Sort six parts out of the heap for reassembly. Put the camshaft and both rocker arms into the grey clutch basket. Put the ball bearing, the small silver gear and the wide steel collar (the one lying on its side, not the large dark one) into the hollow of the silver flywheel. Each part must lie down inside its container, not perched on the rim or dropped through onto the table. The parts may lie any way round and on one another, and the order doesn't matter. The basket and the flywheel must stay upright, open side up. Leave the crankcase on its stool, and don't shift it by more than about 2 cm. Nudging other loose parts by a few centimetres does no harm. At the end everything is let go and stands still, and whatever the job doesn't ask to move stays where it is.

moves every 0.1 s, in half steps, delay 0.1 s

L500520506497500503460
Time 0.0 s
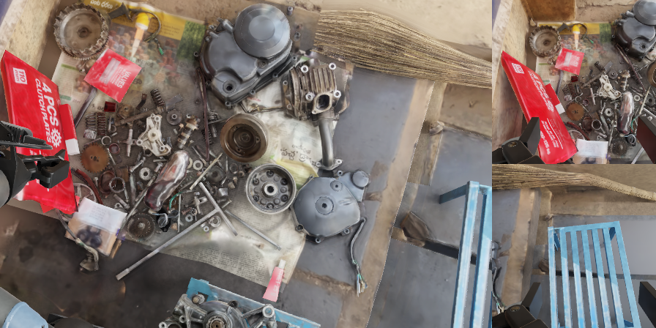C580 R636775245512587548597501474088 L415775310513586549596501472087

L499540513493500504460
L501576525488500508460
L501596533484500509469
L501622541481502514484
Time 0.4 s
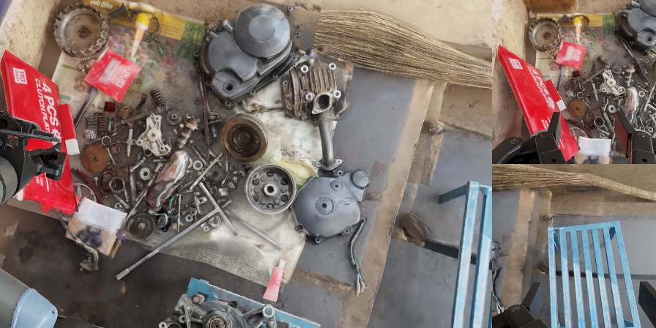C580 R636775245512587548597501474088 L415784312510589544596503472049

L499630544479502514491
L499638544477502515500
L498636546477500515500
L498638546477500515500
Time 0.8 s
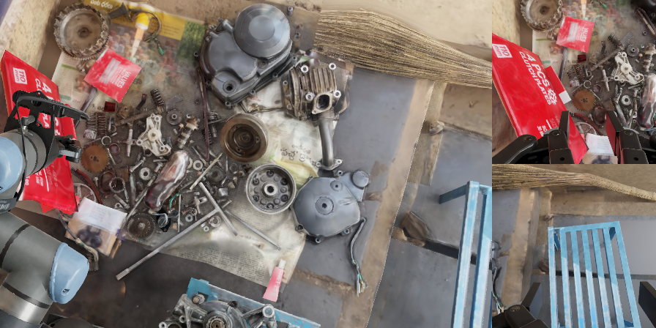C580 R636775245512587548597501474088 L414808320503595532595507471036

L498638546477502515500
L499638544477502515500
L499636544477502515500
L499628542478500512500
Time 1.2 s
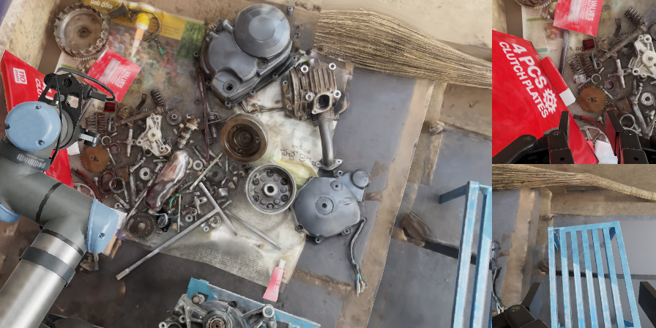C580 R636775245512587548597501474088 L414833328494598518594512469036

L498620540478500512500
L501594533484500509500
L502578529486502510500
L499548519493500506500
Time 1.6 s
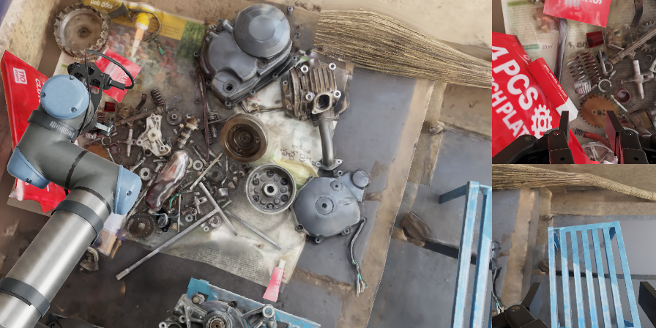C580 R636775245512587548597501474088 L414853335487599505593514467036

L500534515495500504500
L502512506
L501506504
hold
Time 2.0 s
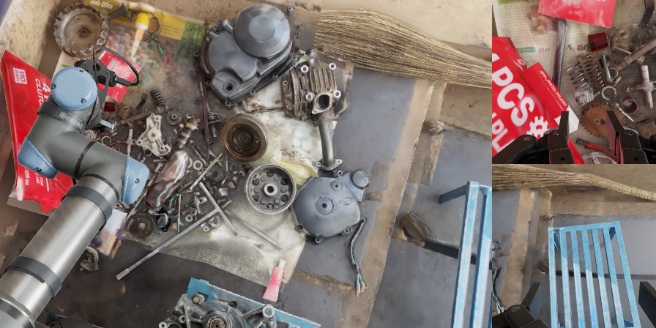C580 R636775245512587548597501474088 L414859337485599502593515466036

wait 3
L498520501490500503500
L494538502481500505500
L491564498473498507500
L489574497475498507500
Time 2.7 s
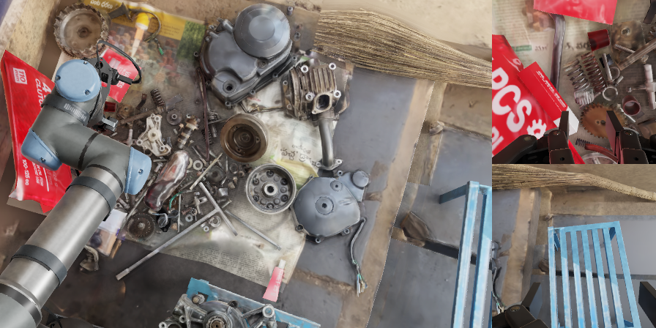C580 R636775245512587548597501474088 L414863337483598495593514465036

L488576493485498504500
L488564493494500502500
L490548492
L490540492
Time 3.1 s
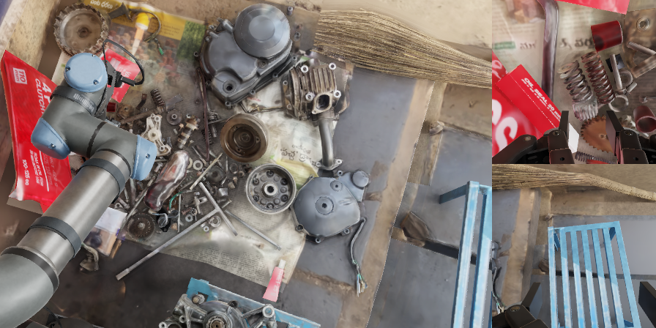C580 R636775245512587548597501474088 L412875336480597486593514465036

L493528496
L495520495
L498510499
L498504499
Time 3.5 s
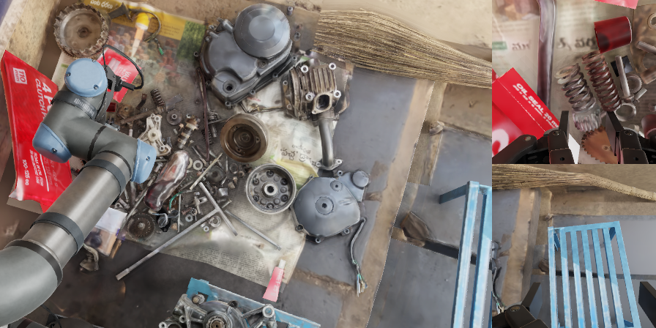C580 R636775245512587548597501474088 L411880335480597486593514465036

hold
hold
hold
L500500500500500500463
L500500500500500500463
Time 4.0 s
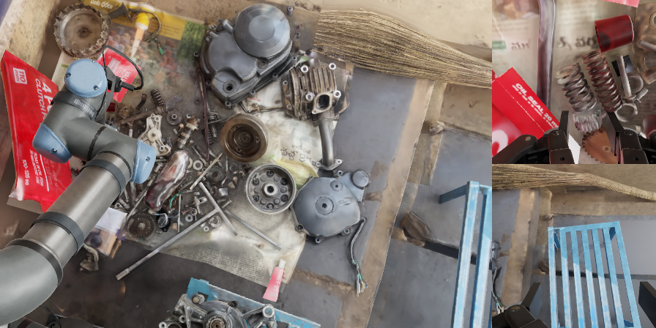C580 R636775245512587548597501474088 L410880335480597486593514465035

L500500500500500500465
L500500500500500500471
L500500500500500500471
L500500500500500500471
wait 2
L505476503
L510454506
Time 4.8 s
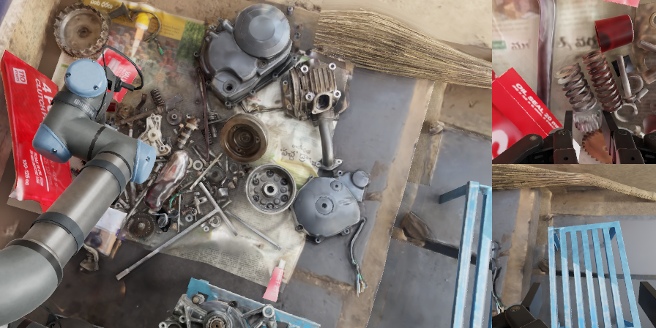C580 R636775245512587548597501474088 L410880335480597486593514465029

L524416512
L537396513
L579400501498504494490
L614420485497508488490
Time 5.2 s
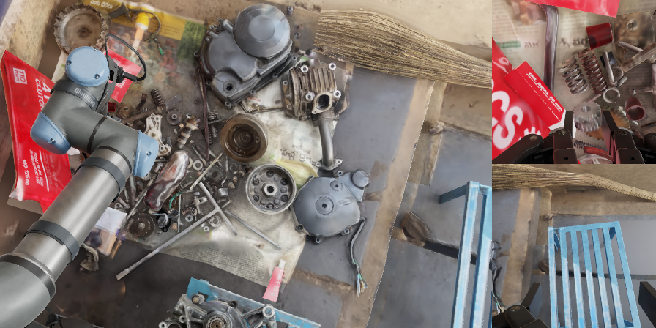C580 R636775245512587548597501474088 L415866337480597486592513464029

L645460469496510485490
L649484461496510485490
L654502456494512485490
L654504456494512485490
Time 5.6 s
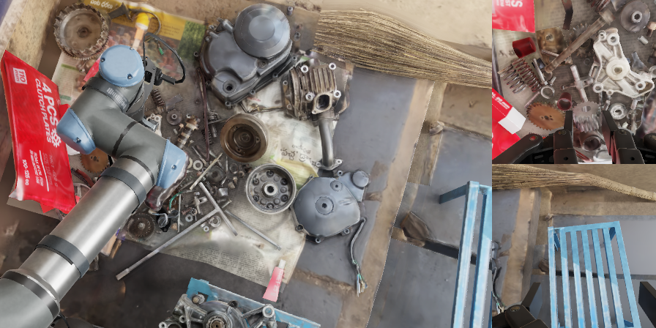C580 R636775245512587548597501474088 L440859331488598484591504458029

L656504457494512485490
L654504458496510485490
L654504458496512485490
L654504458496512485490
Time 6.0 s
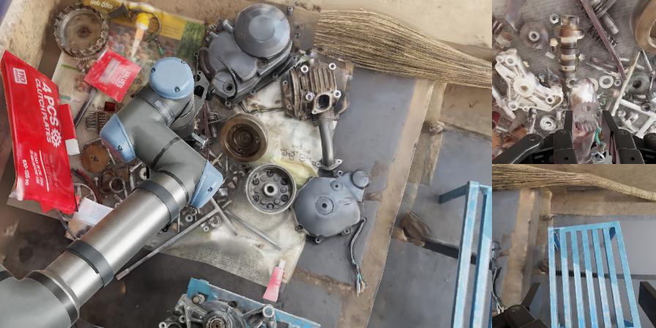C580 R636775245512587548597501474088 L468859324496598481587494452029

L656504457494512485490
L654504458494512485490
L646504458494510485490
L635504461496510486490
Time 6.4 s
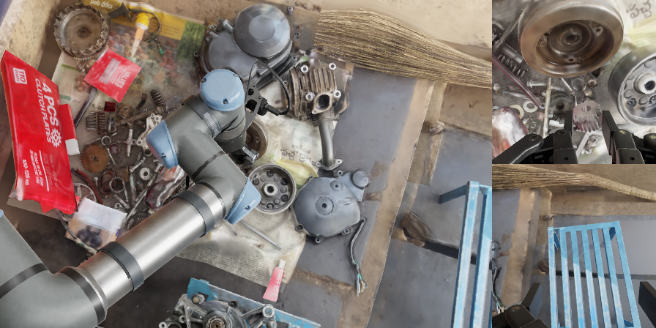C580 R636775245512587548597501474088 L496860316504597477582484446029

L609502468497508488490
L591502475497508490490
L560502484498504494490
L542502488
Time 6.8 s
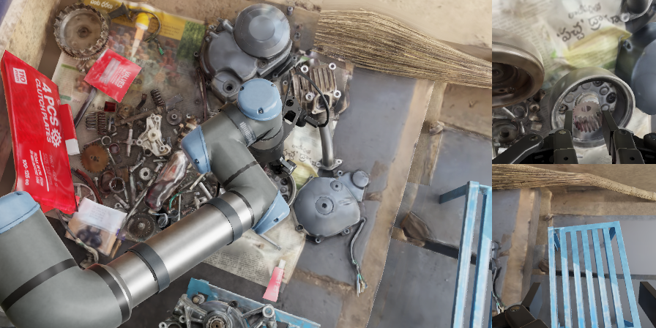C580 R636775245512587548597501474088 L515860310509596475578477442029

L519500495
L508500498
hold
hold
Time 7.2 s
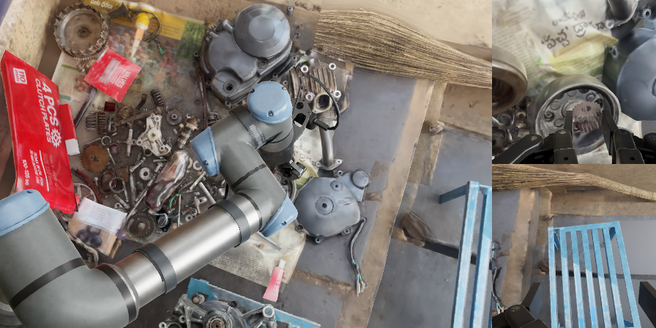C580 R636775245512587548597501474088 L518860310510596475578477442029

L500520492498500499490
L500538485
L501556481
L504556482
L505544486
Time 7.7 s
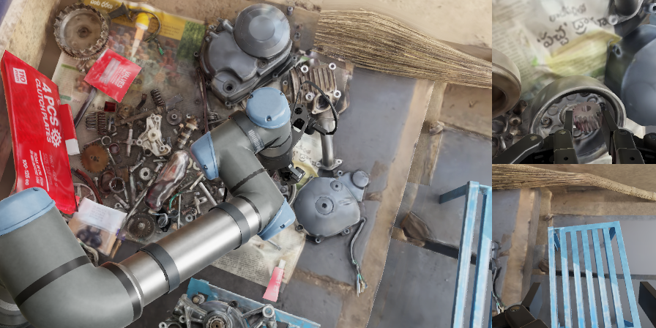C580 R636775245512587548597501474088 L519867307511596474578476442029

L504528491
L501512496
L499506496
hold
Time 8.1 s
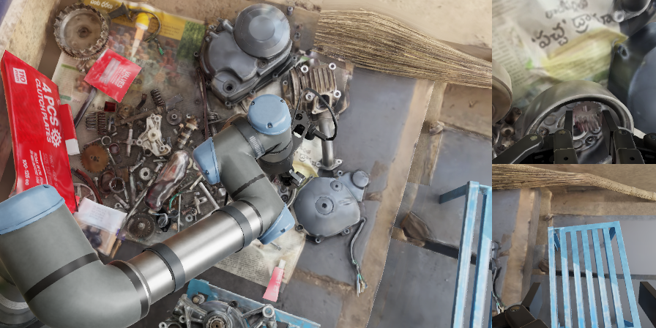C580 R636775245512587548597501474088 L519871306510596474578476442029

hold
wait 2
L500500500500500500514
L500498500500500500507
L500498500500500500507
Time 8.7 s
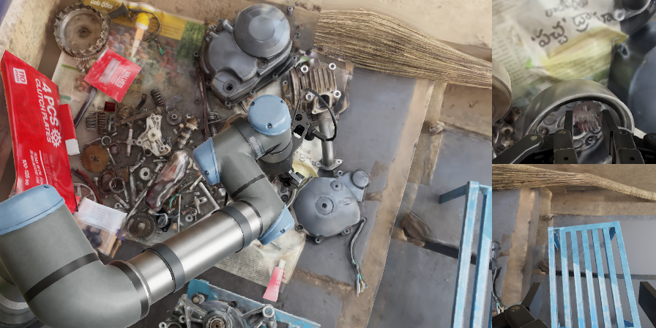C580 R636775245512587548597501474088 L519872306510596474578476442032

hold
hold
hold
hold
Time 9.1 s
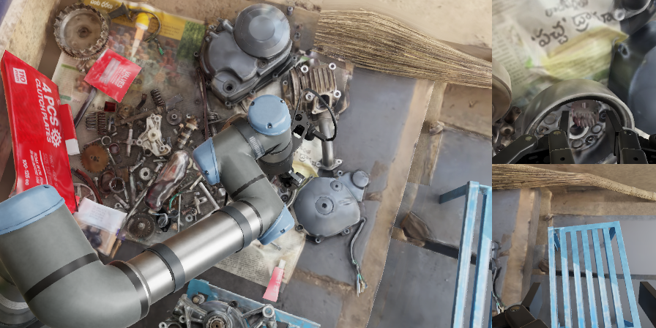C580 R636775245512587548597501474088 L519872306510596474578476442036

L500480506
L497460511
L481432520502504499500
L465422524502508499500
L423448521508536498500
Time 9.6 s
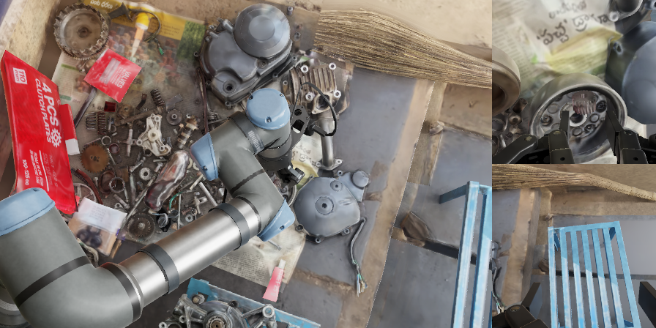C580 R636775245512587548597501474088 L517864308510596474577476441036

L390482515513560494500
L359510509517578493500
L358510510517578493500
L355512508517578495500
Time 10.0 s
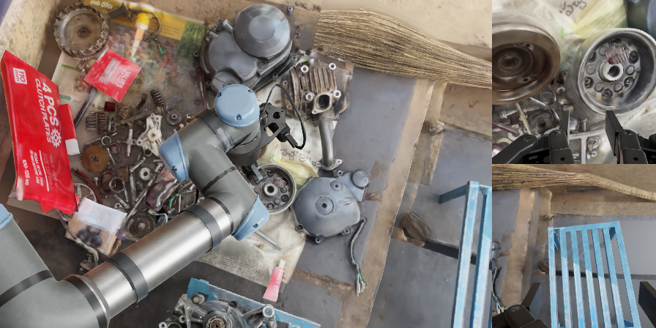C580 R636775245512587548597501474088 L497860310504598479550480416036

L355512508517576495500
L355512508517576495500
L355512508515576496500
L365510508515572496500
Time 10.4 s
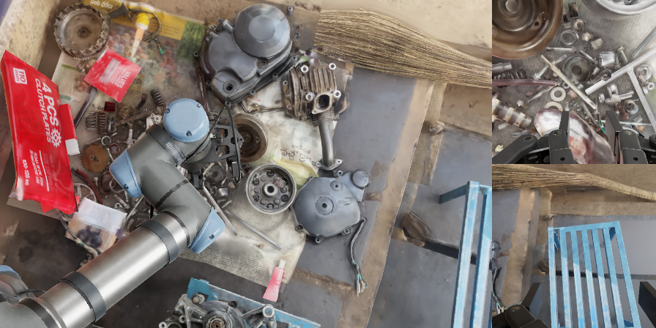C580 R636775245512587548597501474088 L471862312499599489503489401036

L374510508514566496500
L398508507511554495500
L414508505510544497500
L447506502506528498500
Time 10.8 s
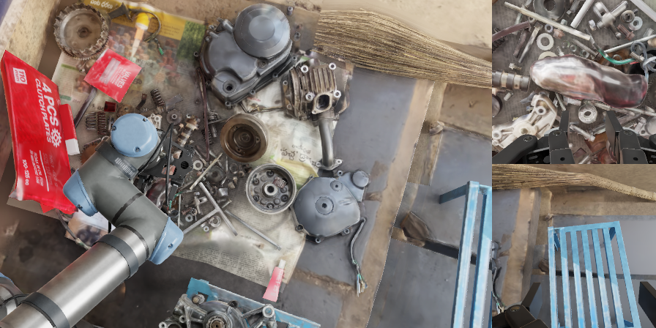C580 R636775245512587548597501474088 L449863313500600497464497407036

L463504502504520499500
L484502502502508499500
L492502500
hold
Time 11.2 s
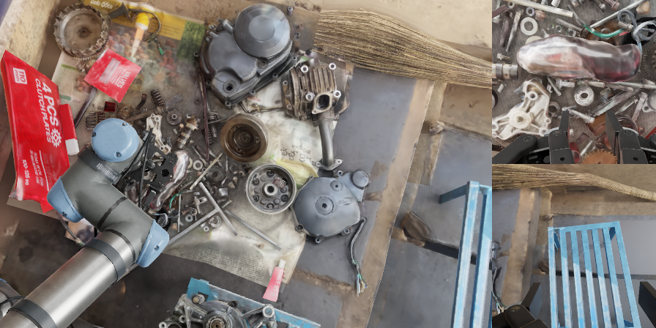C580 R636775245512587548597501474088 L443864313500600500454500411036

hold
hold
L498520501
L498538501
L498562501
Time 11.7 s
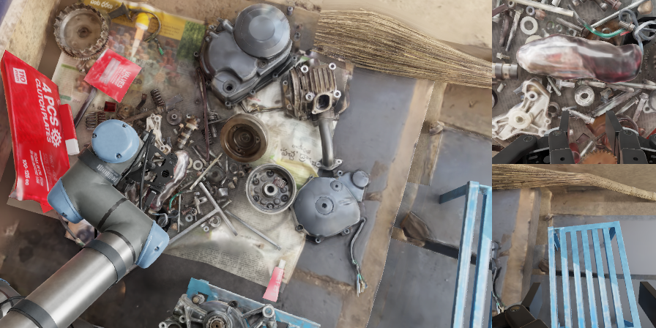C580 R636775245512587548597501474088 L443866313500600500454500411036

L498570501
L498568501
L498560501
L499546498
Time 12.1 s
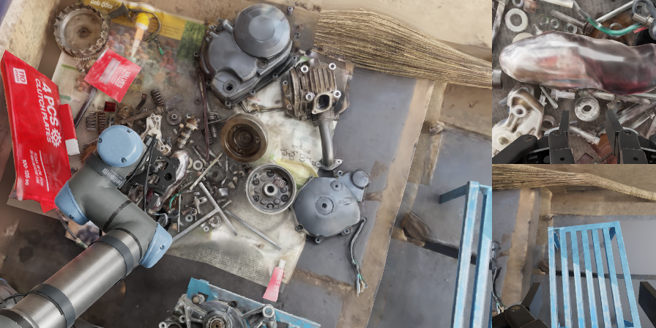C580 R636775245512587548597501474088 L443877314500600500454500411036

L498538499
L499524498
L500518500
L500508500
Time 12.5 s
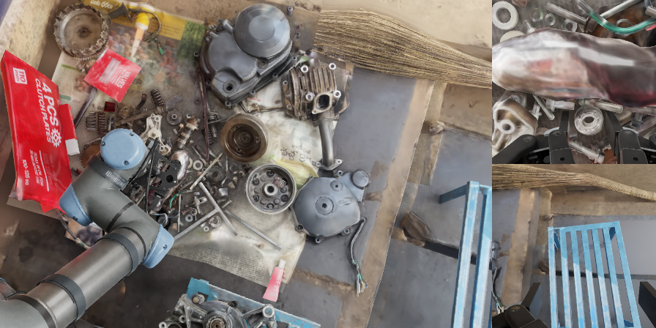C580 R636775245512587548597501474088 L443883313500600500454500411036

L500504500
hold
hold
L498502499500500500464
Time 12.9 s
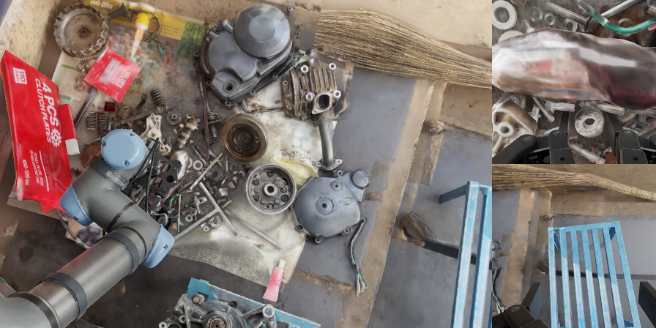C580 R636775245512587548597501474088 L443884314500600500454500411036

L498500499500500500464
L500500500500500500466
L500500500500500500472
L500500500500500500472
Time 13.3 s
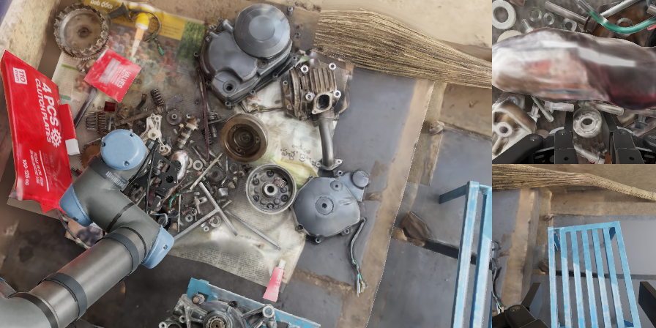C580 R636775245512587548597501474088 L443884313500600500454500411028

L500500500500500500472
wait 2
L500478500
L500458500
L502418501
L505398503
L541388499496496501490
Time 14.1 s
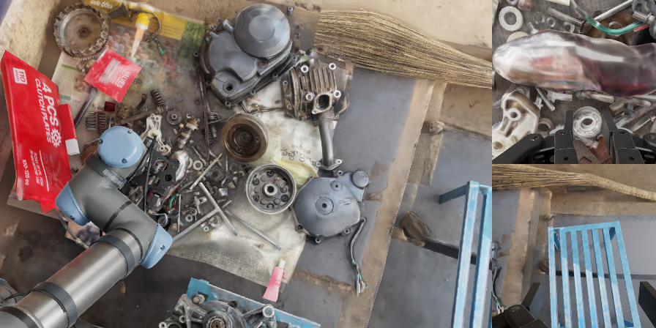C580 R636775245512587548597501474088 L443875313500600500454500411028

L573396495493492504490
L615436487488484508490
L629470486486480510490
L645500483482478511490
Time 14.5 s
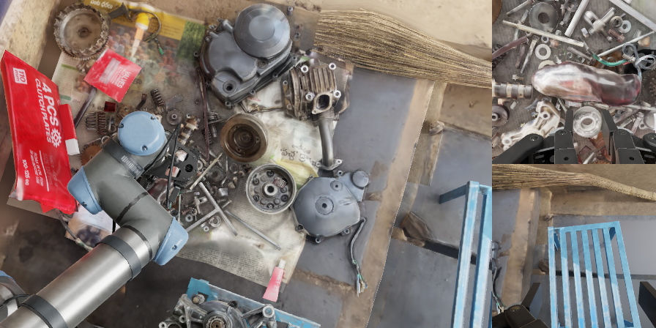C580 R636775245512587548597501474088 L457859312497600495460494409028

L645502483484480511490
L644504481484480511490
L642504482484480511490
L635504484484480509490
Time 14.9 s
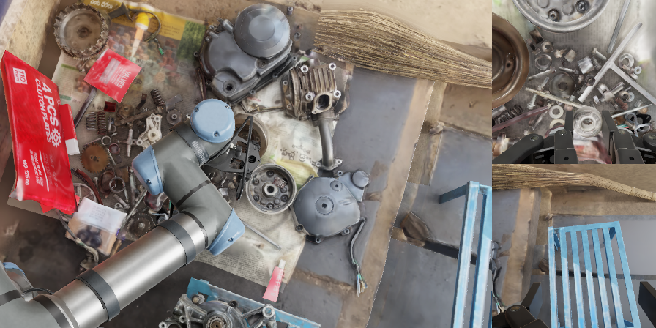C580 R636775245512587548597501474088 L483860309491598483473482405028

L625504487486482508490
L600504487489486507490
L584504489491488506490
L554502492495492504490
